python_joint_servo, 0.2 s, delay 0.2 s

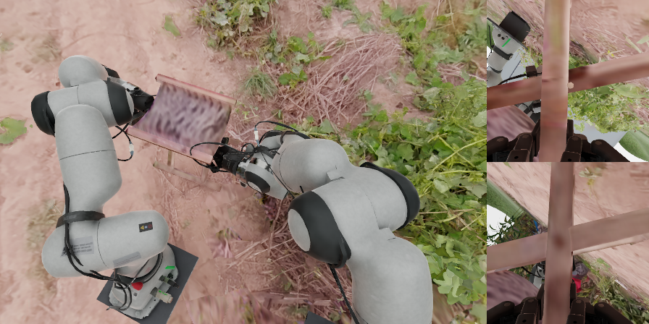R joints 38 43 10 -111 138 124 -30, 416 328 214, 16 97 -18, -75 1 -66, 29. L joints 39 64 9 -74 -53 62 -63, 483 486 208, -5 -99 -13, 81 4 -58, 30. Camera 11 -15 1114, 41 18 -90, 41 -91 0
right.servo_j([0.655, 0.754, 0.177, -1.939, 2.409, 2.168, -0.532])
right.gripper.move(0.029)
left.servo_j([0.674, 1.111, 0.158, -1.285, -0.926, 1.087, -1.104])
left.gripper.move(0.030)

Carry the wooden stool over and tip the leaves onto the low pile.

right.servo_j([0.655, 0.797, 0.177, -1.912, 2.430, 2.152, -0.557])
right.gripper.move(0.000)
left.servo_j([0.673, 1.140, 0.153, -1.267, -0.932, 1.100, -1.093])
left.gripper.move(0.000)
